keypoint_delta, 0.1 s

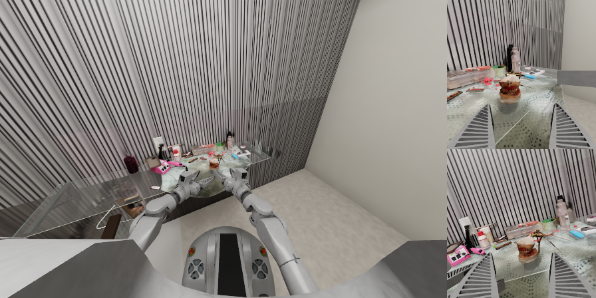R -5 486 582, -43 14 89, 89 26 38, 99. L -110 531 592, 47 21 86, 88 0 -48, 104. Base. Camera 594, 0 50 86, 100 0 0

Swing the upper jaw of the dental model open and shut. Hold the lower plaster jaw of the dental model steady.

R500500500496499498504501502 L500500500504500498496500503 B507507493
